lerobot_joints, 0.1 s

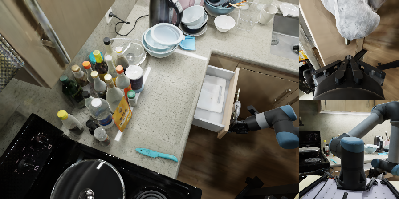R joints -231 -33 126 -169 -47 -3, 480 -111 -102, 42 57 -71, -64 -37 -68, 1. Camera 495 427 901, 36 -29 -88, -64 -76 -1
{"j1.pos": -230.9, "j2.pos": -32.6, "j3.pos": 125.9, "j4.pos": -169.1, "j5.pos": -46.8, "j6.pos": -3.3, "grip.pos": 1}

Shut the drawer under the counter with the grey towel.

{"j1.pos": -224.4, "j2.pos": -26.1, "j3.pos": 121.9, "j4.pos": -183.2, "j5.pos": -40.0, "j6.pos": 8.2, "grip.pos": 0}
